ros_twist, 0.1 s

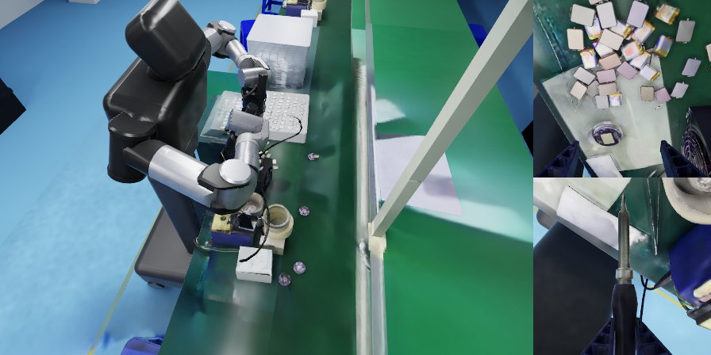R 152 -38 170, -31 -7 -95, 60 -79 -14, 16. L 190 232 125, -5 -20 -98, 97 -24 0, 61. Camera 429 -646 1048, -11 59 -80, 98 19 0

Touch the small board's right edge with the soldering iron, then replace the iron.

right_twist: {linear: {x: 0.046, y: -0.110, z: 0.094}, angular: {x: -0.13, y: -0.02, z: -0.65}}
right_gripper: {position: 0.001}
left_twist: {linear: {x: -0.035, y: -0.092, z: -0.044}, angular: {x: -0.03, y: -0.01, z: 0.11}}
left_gripper: {position: 0.062}
